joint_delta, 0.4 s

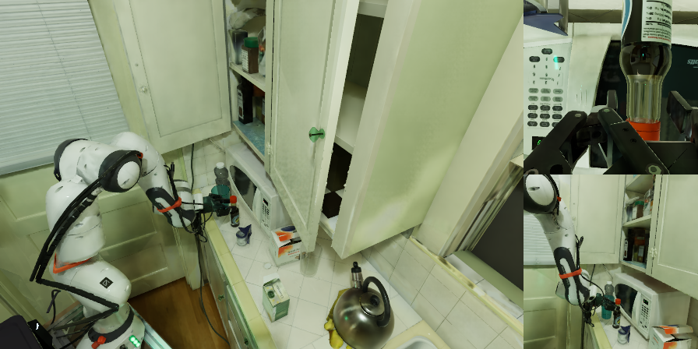R joints 9 10 6 -140 -126 131 153, 600 36 133, 83 -41 -37, 43 90 -2, 52. Camera -77 -654 1006, 64 49 -59, 61 -79 1

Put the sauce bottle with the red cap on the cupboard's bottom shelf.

R500508497507492503513501
